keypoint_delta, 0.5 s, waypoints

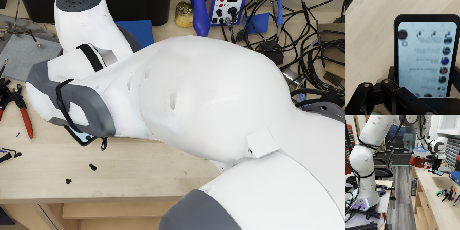R -122 754 448, -1 100 -1, -69 0 72, 79. Camera 847, 5 85 52, 100 -6 0

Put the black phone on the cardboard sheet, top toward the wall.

R553501577492500563513501439
